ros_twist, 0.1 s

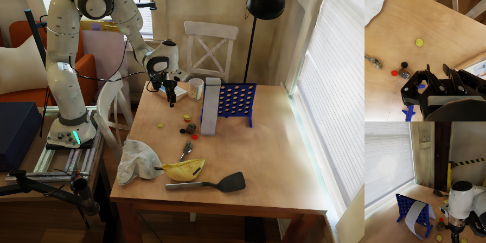R 434 210 98, -1 -1 -100, -26 97 0, 48. Camera 457 -1002 1009, 2 76 -65, 100 -4 0

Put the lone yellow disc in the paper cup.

twist: {linear: {x: -0.083, y: -0.102, z: -0.049}, angular: {x: 0.00, y: 0.00, z: 0.00}}
gripper: {position: 0.048}
